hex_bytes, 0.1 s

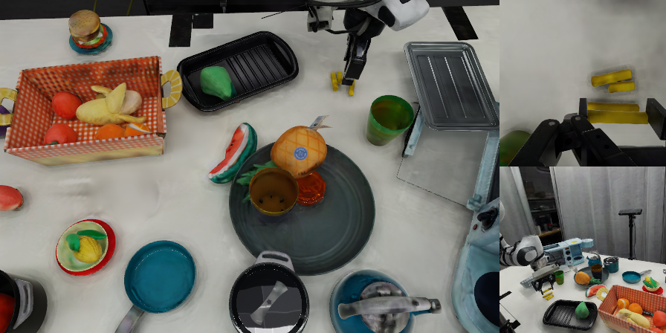R 200 570 507, 0 100 -2, 19 2 98, 61. Camera 617, 0 89 45, 100 1 0

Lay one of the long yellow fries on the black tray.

801805805800800800C45
